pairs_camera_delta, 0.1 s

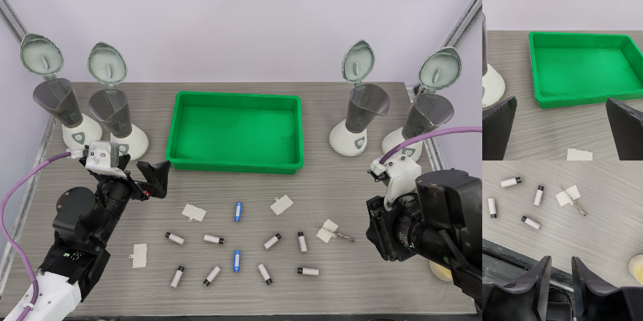R 238 122 598, -23 -11 97, 91 -37 18, 23. L -200 0 714, 27 -80 54, 95 13 -29, 89. Camera 850, 1 -50 -86

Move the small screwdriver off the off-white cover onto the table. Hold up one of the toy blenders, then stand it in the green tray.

R: position x=-7 y=-7 z=+29 rotation rx=-2.3 ry=-1.0 rz=-8.1 grip=-1 | L: position x=-20 y=-11 z=+24 rotation rx=+3.8 ry=-3.3 rz=-0.8
